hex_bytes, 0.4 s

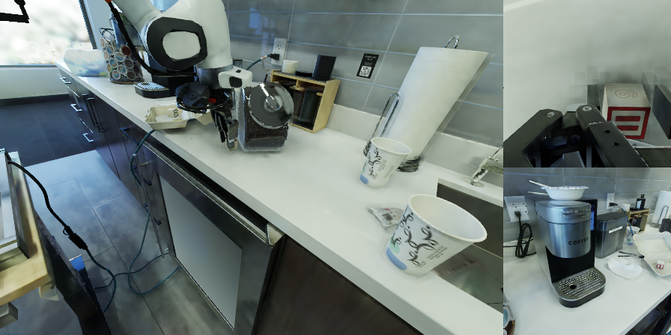R -50 271 551, 16 98 10, -53 0 85, 43. Camera 298, 5 55 84, 100 -9 0

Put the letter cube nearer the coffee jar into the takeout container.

7FA8007A78088007F4FFF
